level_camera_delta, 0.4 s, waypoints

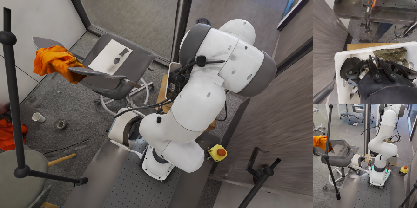R 259 935 414, -5 93 -36, -96 5 28, 18. Camera 1165, 0 93 36, 100 0 0

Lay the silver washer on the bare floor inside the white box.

R503613500500500500482
